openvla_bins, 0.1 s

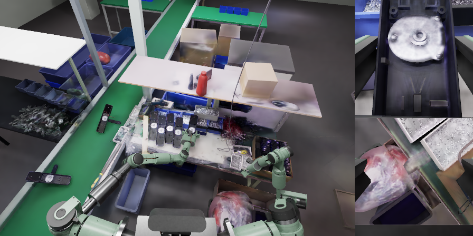R 455 326 1190, -1 40 91, 78 -57 26, 75. L 110 104 1436, 20 -35 91, 97 19 -14, 61. Camera 1244, 2 -63 -77

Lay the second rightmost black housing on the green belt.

128 128 128 128 128 128 255 128 121 117 128 128 128 163
